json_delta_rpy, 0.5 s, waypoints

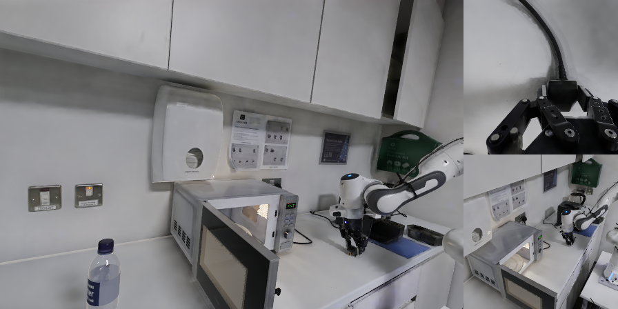R 407 -23 26, -3 -27 -96, -99 14 0, 47. Camera -119 960 484, 86 -51 -10, -50 -86 10

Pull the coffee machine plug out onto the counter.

{"arm": {"position": {"x": 2.2, "y": 2.4, "z": 5.5}, "rotation": {"roll": 0.6, "pitch": 0.1, "yaw": 0.4}, "grip": 0.08}}
